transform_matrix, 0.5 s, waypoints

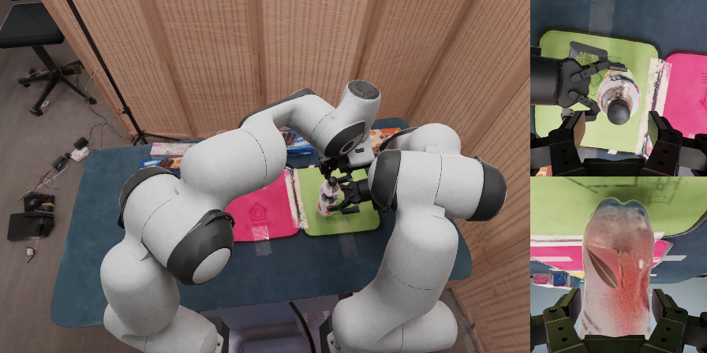R 426 -199 95, -3 91 -42, -100 -4 0, 62. L 419 -197 276, -2 0 -100, -22 97 0, 56. Camera -92 11 1101, 52 1 -85, -1 -100 -2
right matrix: 0.013 -0.999 -0.034 0.426 -0.422 -0.037 0.906 -0.199 -0.906 0.002 -0.423 0.095; gripper: 0.062
left matrix: -0.974 -0.224 -0.017 0.419 -0.224 0.975 -0.002 -0.197 0.017 0.002 -1.000 0.276; gripper: 0.056

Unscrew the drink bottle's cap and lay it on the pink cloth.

right matrix: 0.015 -0.999 -0.036 0.428 -0.417 -0.039 0.908 -0.201 -0.909 0.002 -0.417 0.092; gripper: 0.022
left matrix: -0.973 -0.232 -0.007 0.426 -0.232 0.973 -0.001 -0.202 0.007 0.000 -1.000 0.273
